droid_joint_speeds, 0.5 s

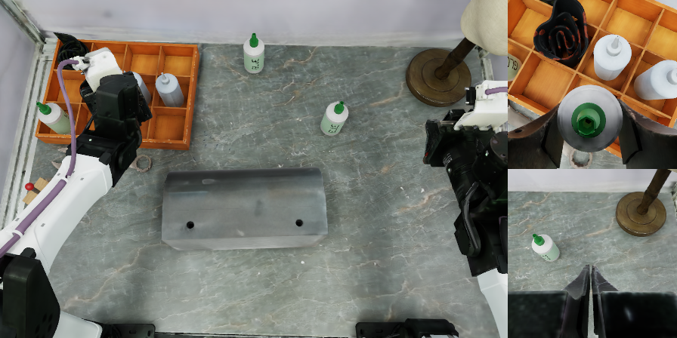R joints -1 65 54 -10 0 0, 378 -310 263, 93 -1 -36, -1 -100 1, 0. L joints -12 102 69 -4 -31 -20, 482 280 137, 77 35 -53, 40 -92 -2, 50. Camera 116 2 866, 29 0 -96, -1 -100 0

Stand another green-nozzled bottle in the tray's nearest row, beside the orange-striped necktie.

[0.00, 0.00, 0.00, 0.00, 0.00, 0.00, 1.00, 0.25, 0.08, 0.07, -0.01, -0.03, -0.02, 0.90]
